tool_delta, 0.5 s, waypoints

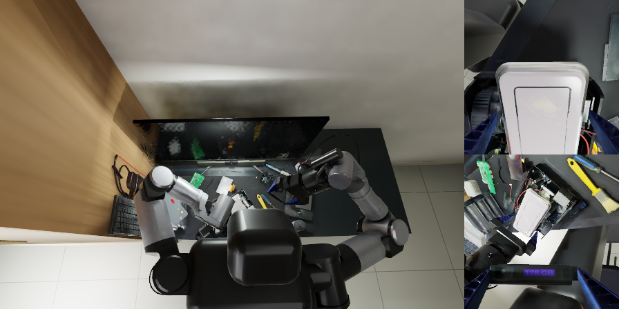R 186 935 189, -56 82 -9, 78 49 -40, 93. L -49 1168 126, -7 100 -1, -62 -3 78, 102. Camera 1253, 0 93 37, 100 0 0

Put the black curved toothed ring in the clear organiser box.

R500500500500500500459 L491539451501499488476
